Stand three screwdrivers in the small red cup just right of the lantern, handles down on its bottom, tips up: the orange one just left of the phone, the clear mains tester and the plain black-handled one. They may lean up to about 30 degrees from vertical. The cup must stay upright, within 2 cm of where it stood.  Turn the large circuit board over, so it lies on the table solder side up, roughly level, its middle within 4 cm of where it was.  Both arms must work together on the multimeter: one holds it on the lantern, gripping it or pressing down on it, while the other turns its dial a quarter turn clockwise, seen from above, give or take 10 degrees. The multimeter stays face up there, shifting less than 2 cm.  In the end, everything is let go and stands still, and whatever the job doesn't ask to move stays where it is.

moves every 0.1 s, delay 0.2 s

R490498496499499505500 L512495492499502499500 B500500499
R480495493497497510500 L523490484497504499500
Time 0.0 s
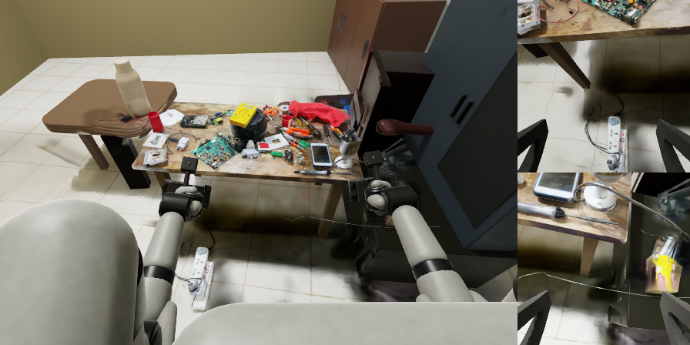C546 R584653385512565575598482501089e573601267 L443655383487565574598521498090e454602265

R484496494498498508500 L520494487498503499500
R486497493498498507500 L517496485497502499500
R481497490497498509500 L520493480497503499500
R476496489496497512500 L529488478497505499500
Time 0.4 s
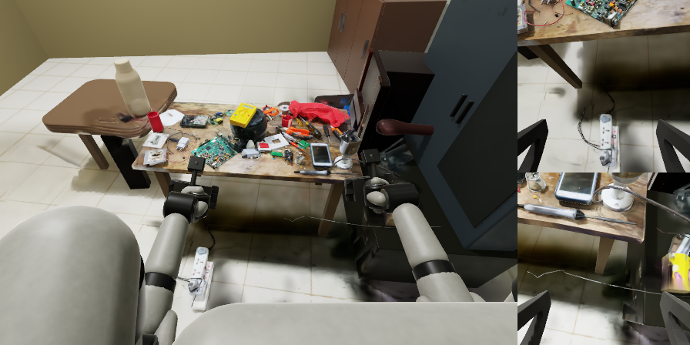C546 R578651384504567574599490504089e573602266 L450652380491566574598520494090e453603262

R473494489496496514500 L528490477496504499460e506506483
R469493487496496516500 L526490477496504499460e507506484
R477495491497497511500 L519493485498503499460
R484497493498498508460 L523493486498504498462
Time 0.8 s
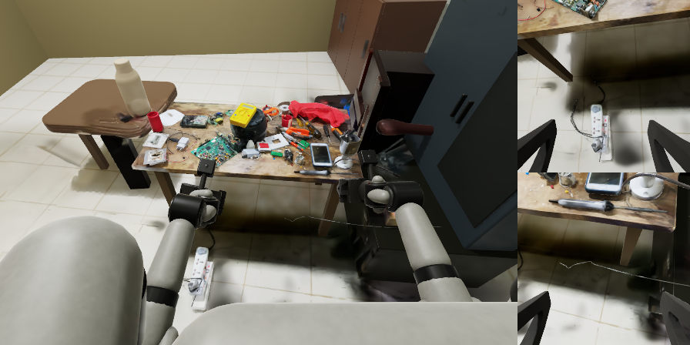C546 R568649379489571569599508509089e572603263 L459647370496571571598518488065e454605255

R486497494498498507460 L523491482497504499478
R483496493498498509460 L530488479497505498493
R480495492497498510460 L527489478496504499500
R478494490497497512461 L526489478496504499500
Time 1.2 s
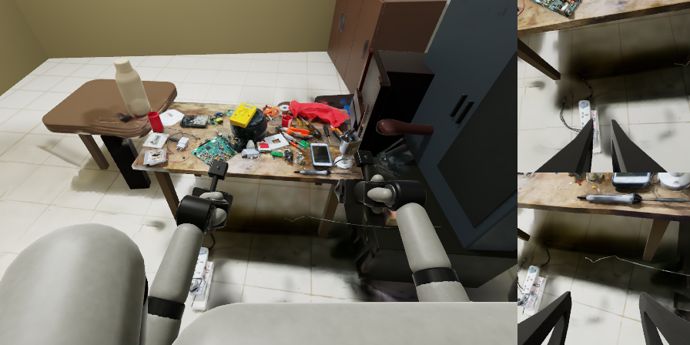C546 R561647376478571566597519511047e571604262 L470644364502573569597515481015e455606251

R475493490497497513477 L528488478497504499500
R476494490496497512500 L527489478497504499500
R475494490496497512500 L527490478497504499500
R475493491497497512500 L525489479497504499500
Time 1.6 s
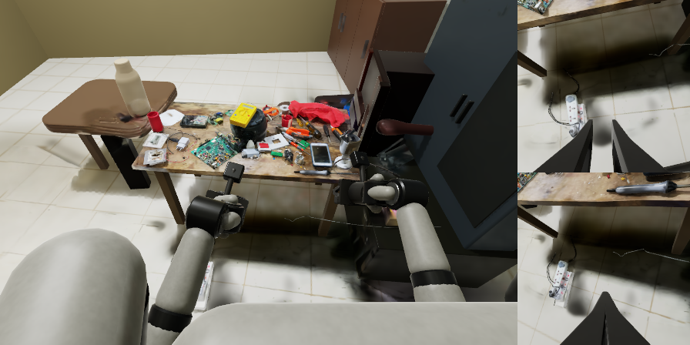C546 R554645373466570563593533514000e569605261 L480639356507575566596512475016e456606248

R471492489496497515500 L526488479497504499500
R467492486495496517500 L526488479497504499500
R478493491497497511500 L516492487498502500500
R478493491497498511500 L504496496
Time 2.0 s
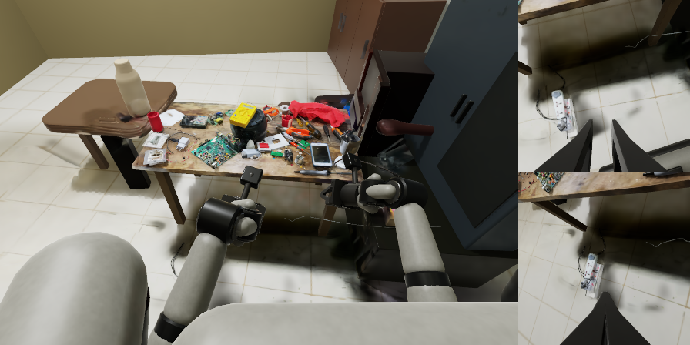C546 R541643368449566556584552516000e565606260 L493635346514578561594508467016e458607246

R471491488496497515500 L499498501e507502499
R476493491498497512500 L499498502e507502498
R477494491497497511500 L502498500
R472492489496497514500 L502499499
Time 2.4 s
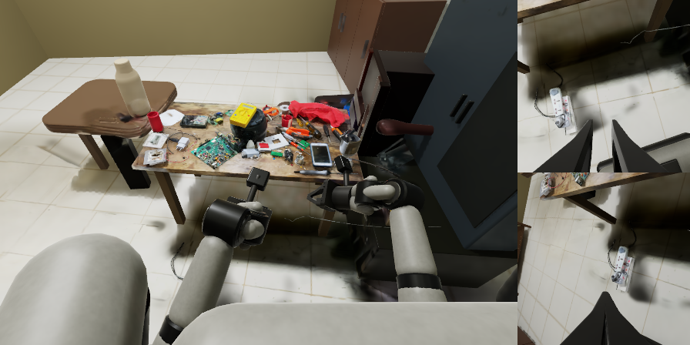C546 R531640363436558550573566516000e561607260 L494634344514579560594509466016e459607245

R476493491497497512500
R481496492497498510500e498501498
R481496491497497510500
R482497491497498509500
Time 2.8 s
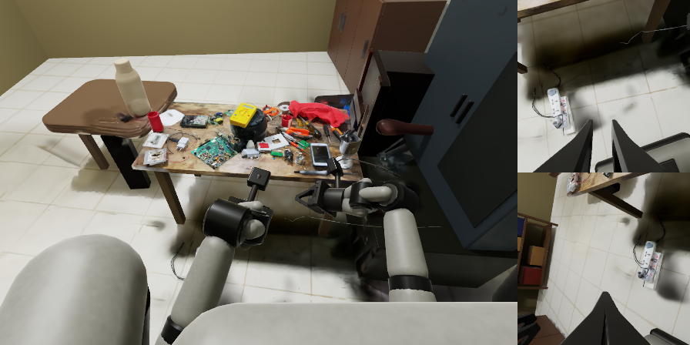C546 R523637361427551546563576516000e558607259 L495634344515579560594508466016e460607245

R485498493497498507500
R489498495498499505500
R491497497499499504500
R490497497499499505500e504500499
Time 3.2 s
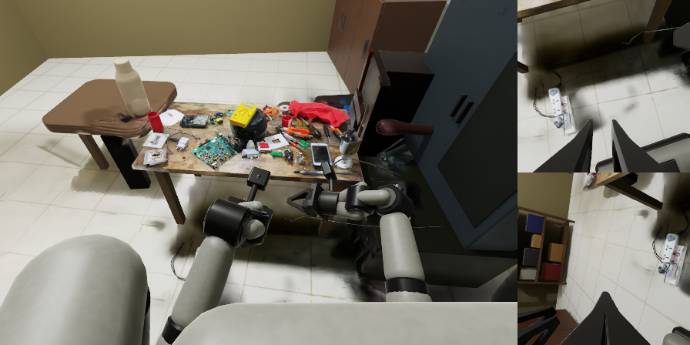C546 R517636357420544542553583515000e557607259 L495633344514579560594509467016e460607245

R489497496499498505500e506499499
R493500497499499503500
R495499499499500503500
R493497499499500504500
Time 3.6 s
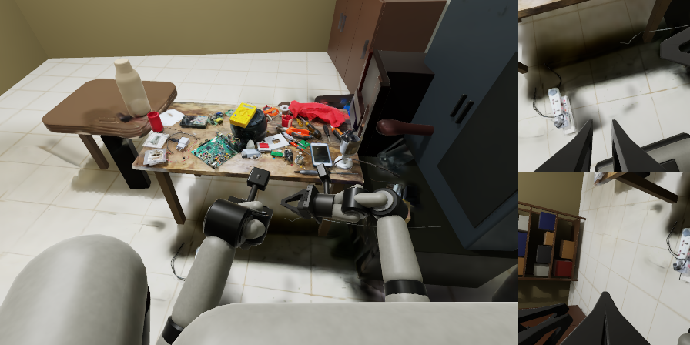C546 R513635355417539539547587514000e557607258 L495634344514579560594508466016e460607245

R494497499499499503500
R496498499e506499500
R498499499e507499500
hold
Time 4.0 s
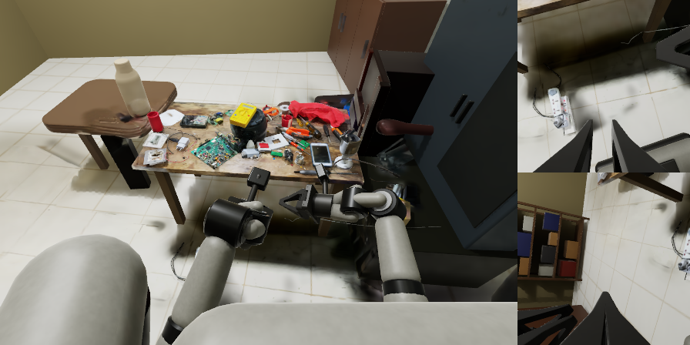C546 R511634355415536538544589513000e557607259 L495634344514579560594508466016e460607245

R501499503
R501499504
R500499503
hold
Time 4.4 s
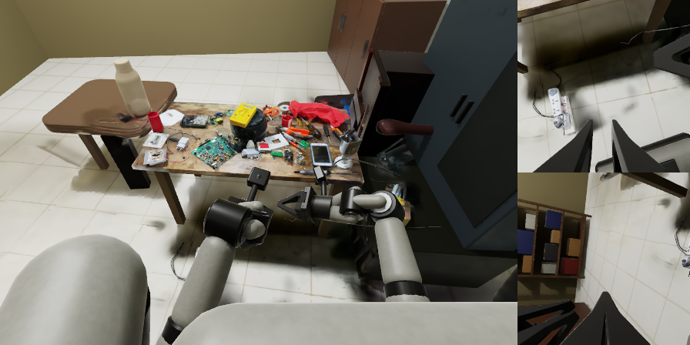C546 R510635354415536537543589513000e558607258 L495634344514579560594508466016e460607245

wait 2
B505500500
B510501500
B515501500
B518501500
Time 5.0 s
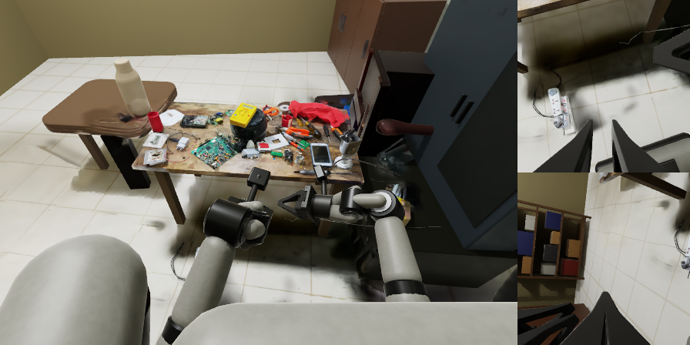C546 R511635355415536538544589513000e558607259 L495634344514579560594508466016e460607245

B519502500
B519502500
B519503500
B520503500
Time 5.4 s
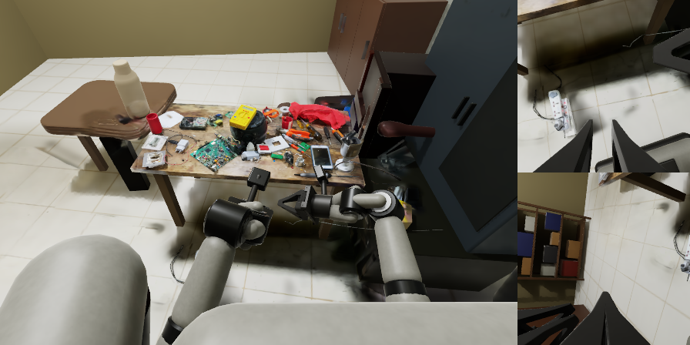C546 R516634358415536537544589514000e564606262 L501633347514579560594508467016e466607248

B520503500
B520503500
B520502500
B519502500
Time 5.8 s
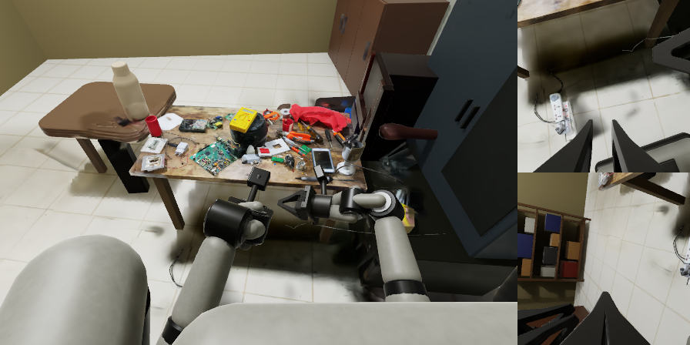C545 R510635356415536539544589513000e557607259 L494634345515579559594508466016e459608246

B519502500
B519503500
B519503500
B520503500
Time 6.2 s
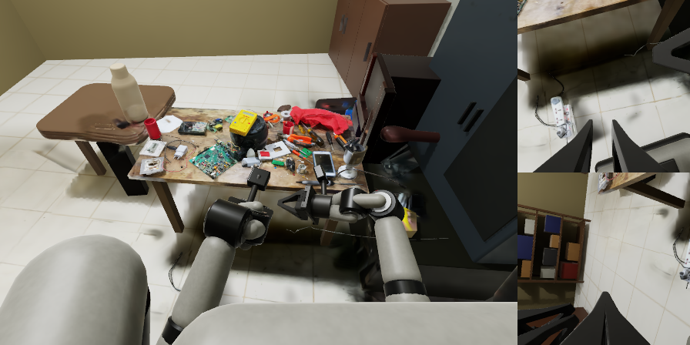C546 R507634353415536538544589513000e555606257 L492633342514579560594508466016e457607243

B520503500
B520503500
B519503500
B519503500
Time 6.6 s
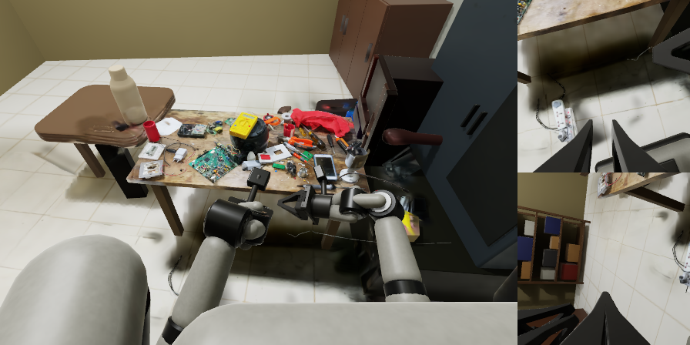C546 R511636356415536538544589513000e559609260 L496635345514579560594508467016e461609245

B519503500
B519503500
B520503500
B520502500
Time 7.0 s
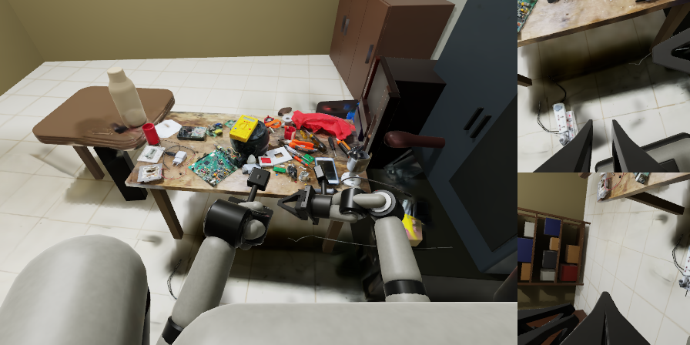C546 R513636355415536537544589514000e562609259 L498636344514579560594508467016e464609244

B520502500
B520502500
B519503500
B519503500
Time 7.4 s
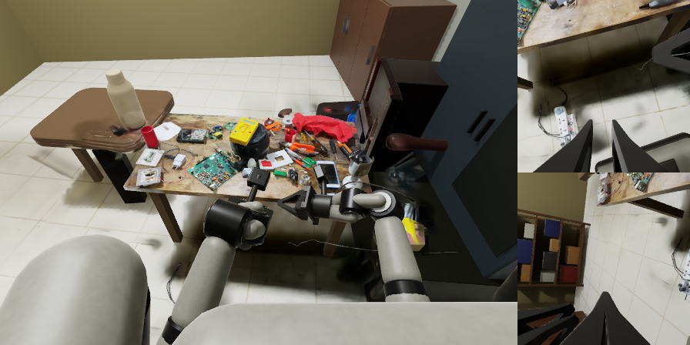C546 R514641353415536537544589513000e562613258 L498640342514579560594508467016e464613243

B519503500
B519503500
B519503500
B520503500
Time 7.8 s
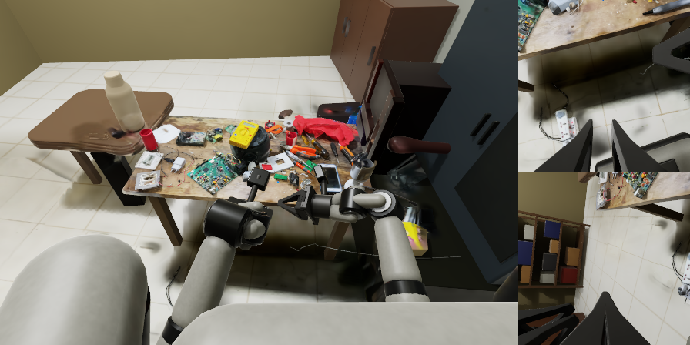C547 R514637354415536539544589513000e560610257 L498636343515579559593508465016e462610245

B520503500
B520503500
B520502500
B519502500
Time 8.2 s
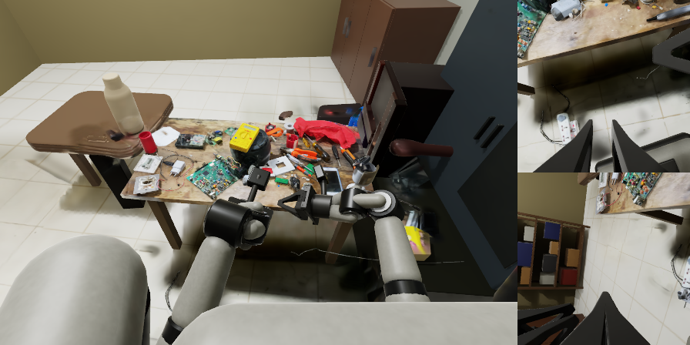C546 R512640351415536538544589513000e560612255 L497639340514579560594508466016e461612241

B519502500
B519503500
B519503500
B520503500
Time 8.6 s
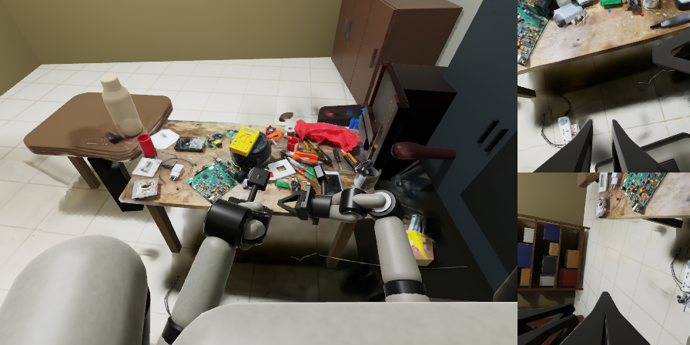C546 R511638355415536538544589513000e558611259 L495637344514579560594508466016e460611245

B520503500
B520503500
B519503500
B519503500
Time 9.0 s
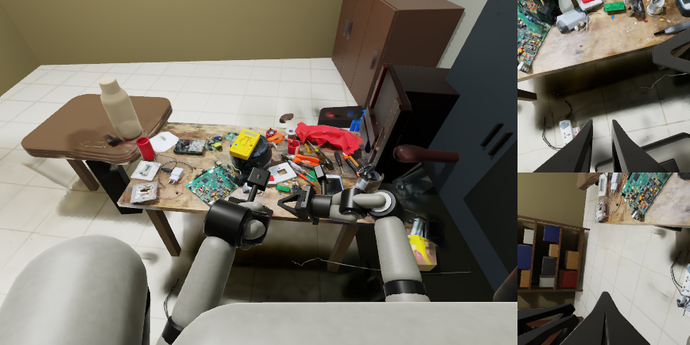C546 R513638354415536537544589513000e561611258 L498637343514579560594508467016e463611244

B519503500
B519503500
B520503500
B520502500
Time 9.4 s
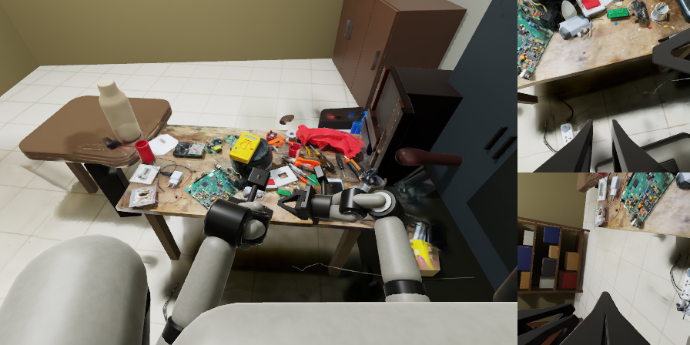C546 R511638354414536537544589514000e560610258 L496637343514579560594508468016e462611243

B520502500
B520502500
B519503500
B519503500
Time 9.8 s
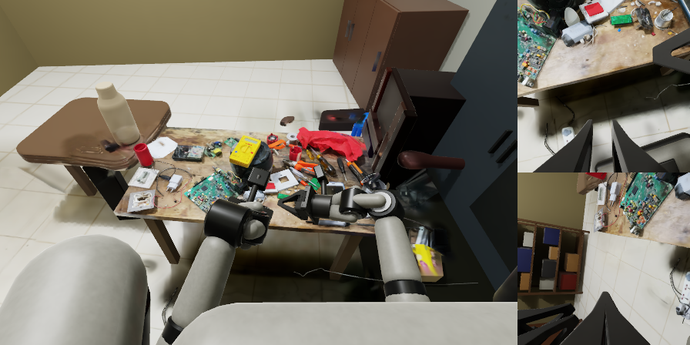C545 R513636357415536538544589513000e560609261 L498635346514579560594508466016e462609247

B519503500
B519503500
B520503500
B520503500
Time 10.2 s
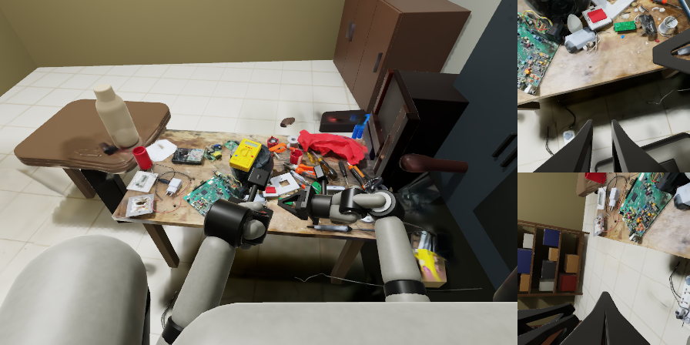C546 R506637357414536537544589514000e555610262 L491636346514579560594508467016e457610247

B520503500
B519503500
B519502500
B519502500
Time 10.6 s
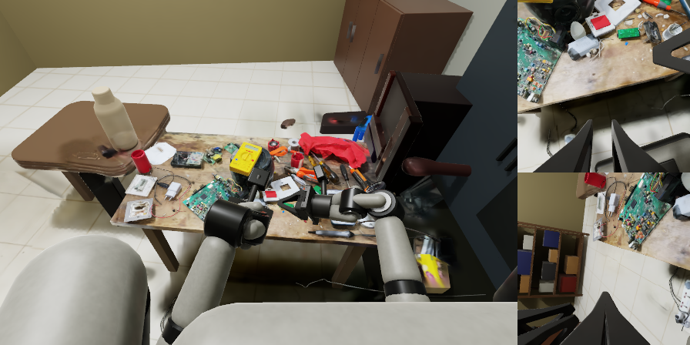C547 R513639354415536537544589513000e561611258 L498638343514579560594508467016e463611243

B519502500
B520503500
B520503500
B520503500
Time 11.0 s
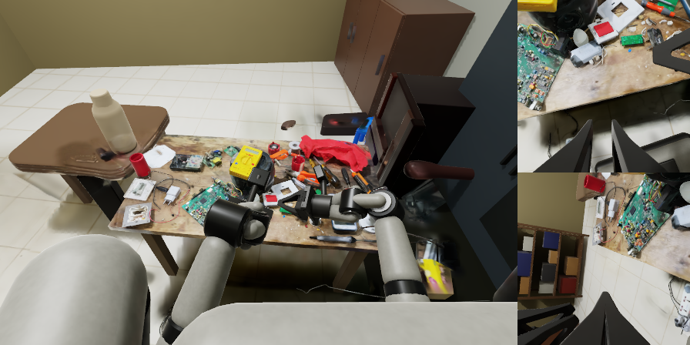C546 R510637354415536537544589514000e558609258 L495636343514579560594508467016e460610243

B520503500
B519503500
B519503500
B519503500
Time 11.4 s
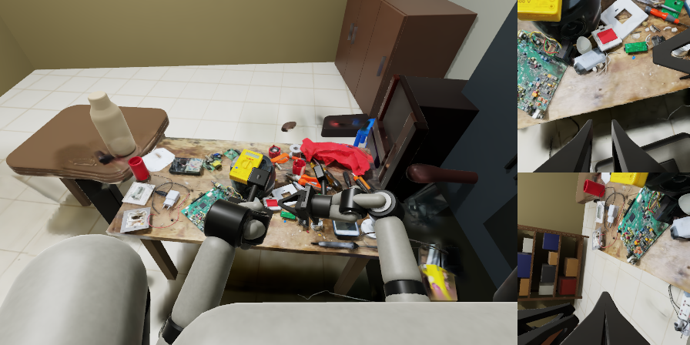C546 R511636353415536538544589513000e558608256 L496635342515579559594508466016e460609243

B519503500
B519503500
B520502500
B520502500
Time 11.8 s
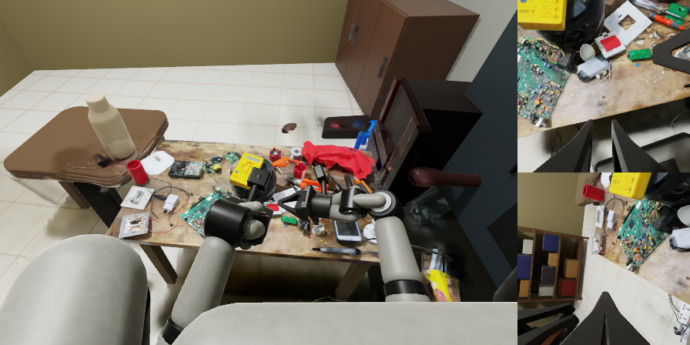C546 R514636354414536537544589514000e562608259 L498635343514579560594508468016e465609244

B520502500
B520503500
B519503500
B519503500
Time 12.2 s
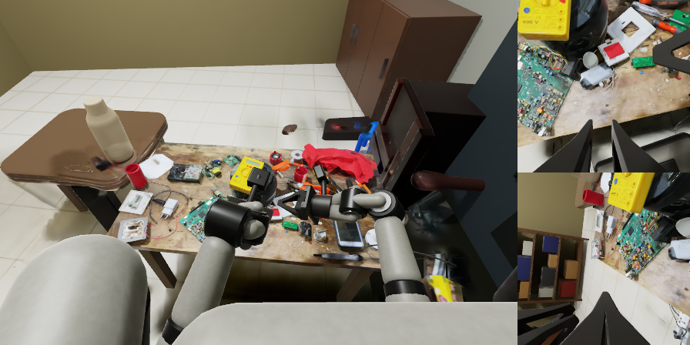C547 R514637353415536538544589513000e562610257 L499636342514579560594508467016e464610243

B519503500
B519503500
B519503500
B520503500
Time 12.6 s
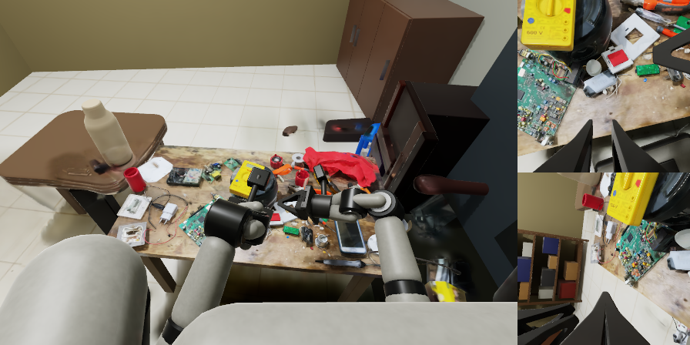C546 R510636355415536537544589513000e558609259 L494635344514579560594508467016e460609245

B520503500
B520502500
B520502500
B519502500
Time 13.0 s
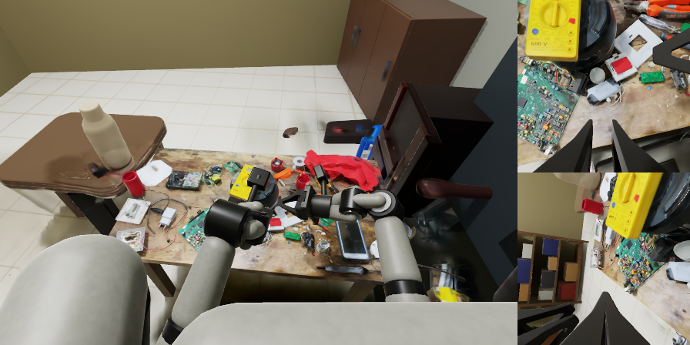C546 R514637355415536538544589513000e561609259 L498636344514579560594508467016e463609245

B519503500
B519503500
B519503500
B520503500
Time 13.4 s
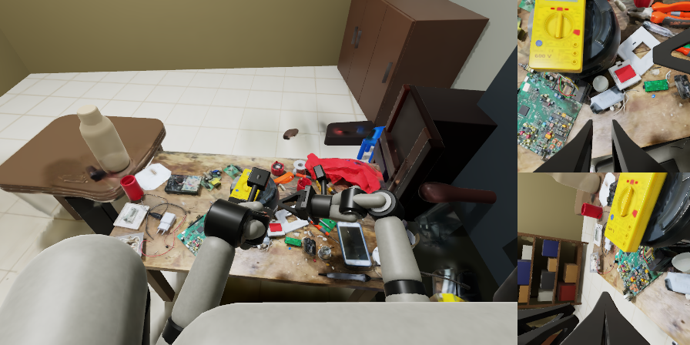C546 R511637354415536537544589514000e559609258 L495636343514579560594508467016e461609243

B520503500
B520503500
B519503500
B519503500
